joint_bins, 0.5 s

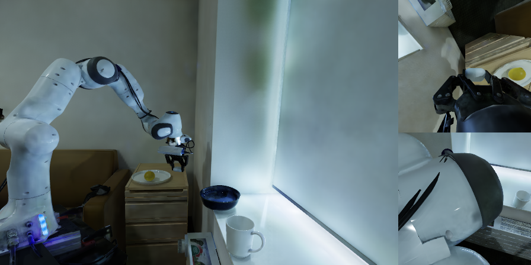R joints 7 32 -11 -110 23 153 -40, 680 -30 102, 22 9 -97, -30 95 2, 60. Camera -194 -855 477, 79 61 -13, 61 -79 2

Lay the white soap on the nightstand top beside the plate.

138 167 127 187 119 101 155 59
